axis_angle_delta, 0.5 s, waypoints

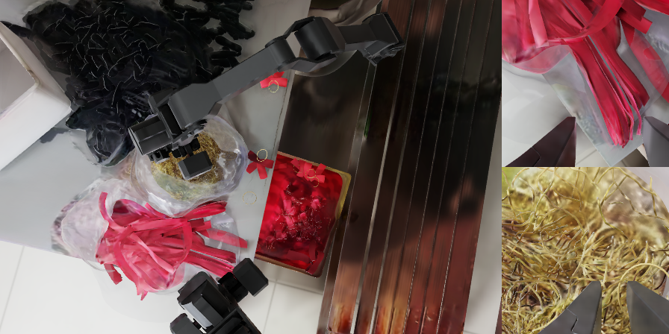R 378 -55 74, 18 14 -97, 63 -78 1, 12. L 228 216 189, 32 -24 -92, -59 -81 1, 31. Camera 182 84 1322, 2 -10 -99, -97 -23 0

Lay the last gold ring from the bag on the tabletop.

right position: -0.1 0.0 -0.3; rotation: -0.25 0.97 0.05 0.5; gripper: 0.0
left position: 0.0 0.0 0.0; gripper: 3.1
